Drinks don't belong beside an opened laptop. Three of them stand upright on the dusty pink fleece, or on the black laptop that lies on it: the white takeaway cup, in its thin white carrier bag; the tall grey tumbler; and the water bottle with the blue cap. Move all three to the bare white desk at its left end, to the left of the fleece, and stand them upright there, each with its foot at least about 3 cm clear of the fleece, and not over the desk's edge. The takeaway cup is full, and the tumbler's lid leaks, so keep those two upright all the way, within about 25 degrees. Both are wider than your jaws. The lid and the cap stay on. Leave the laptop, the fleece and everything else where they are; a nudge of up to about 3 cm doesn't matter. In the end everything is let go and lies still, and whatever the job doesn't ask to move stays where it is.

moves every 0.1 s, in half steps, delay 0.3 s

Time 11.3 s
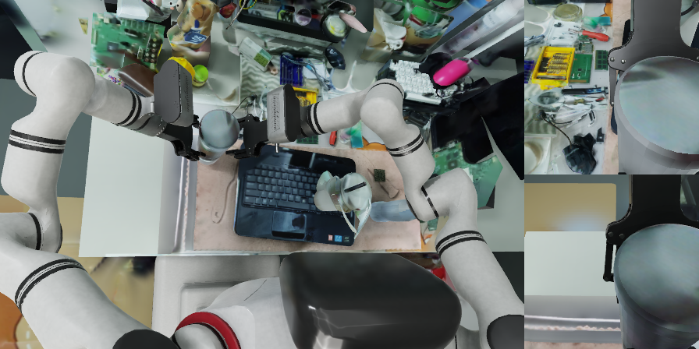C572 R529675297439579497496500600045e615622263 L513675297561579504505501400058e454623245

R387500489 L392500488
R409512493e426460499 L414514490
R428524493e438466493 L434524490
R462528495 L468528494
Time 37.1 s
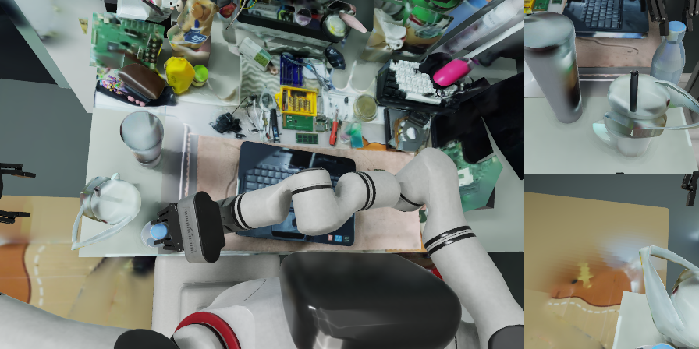C572 R496669248437576485477500597031e600615267 L441666264557582500500500400062e436594236

R503504503
R503504503
R503504503
R501504502
R501504502
R501504502
R501504502
R501504502
R501504502
R502504500
R502504500
R501504502500500498522
R502504500500500498522
R502502500500500500518
R495492497
R495494497
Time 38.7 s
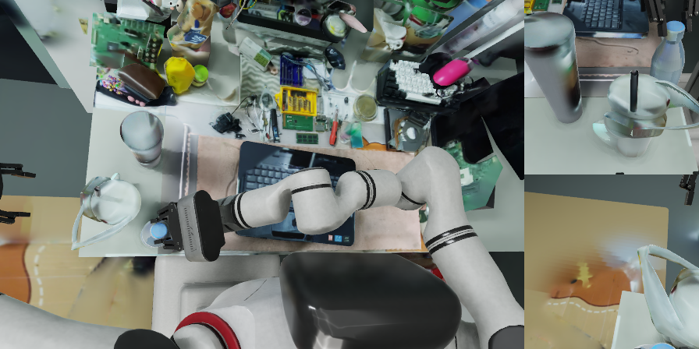C572 R496670249438577486478500598041e600614267 L441666264557582500500500400062e436594236

R497496497
R498496500
R510484502
R522470503
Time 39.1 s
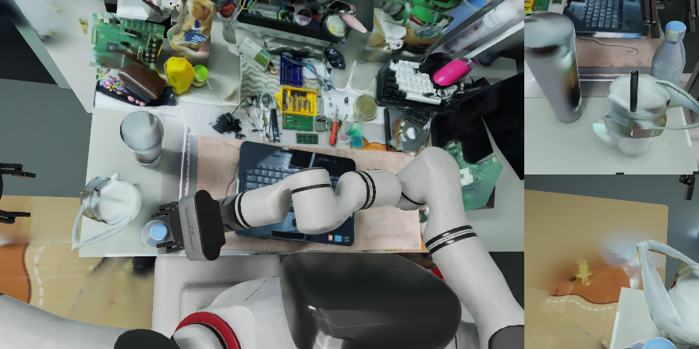C572 R496670249438577486478500598051e600614268 L441666264557582500500500400062e436594236

R542450512
R558434516
R563428519
R565432520
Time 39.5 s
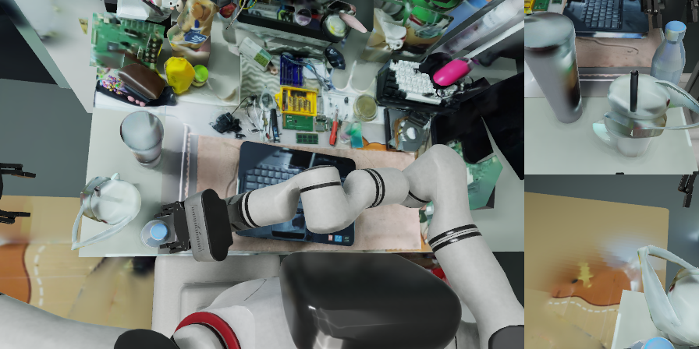C572 R499665249437576485477500597051e603612269 L441666264557582500500500400062e436594236

R550450516
R534468512
R517486504
R505496503
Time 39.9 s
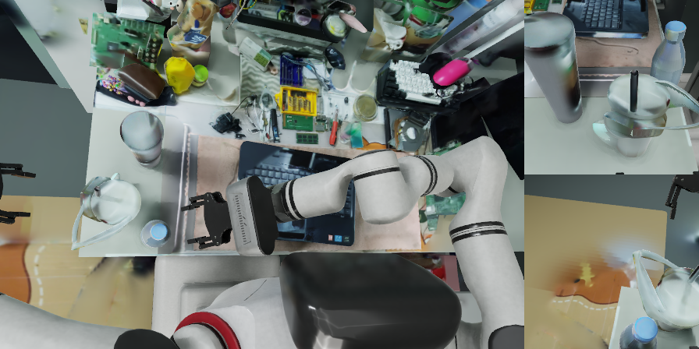C572 R511651251437576485477500597051e612604272 L441666264557582500500500400062e436594236

hold
hold
hold
hold
